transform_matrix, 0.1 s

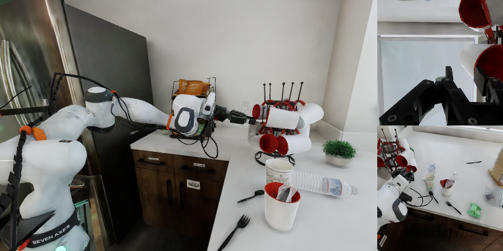R 705 -213 261, 58 -77 -25, 80 60 2, 34. Camera 130 -565 426, 56 79 -27, 81 -59 -5
matrix: -0.132 0.802 0.583 0.705 0.214 0.597 -0.773 -0.213 -0.968 0.023 -0.250 0.261; gripper: 0.034

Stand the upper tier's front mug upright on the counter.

matrix: -0.115 0.802 0.587 0.734 0.178 0.598 -0.782 -0.205 -0.977 0.014 -0.212 0.270; gripper: 0.035
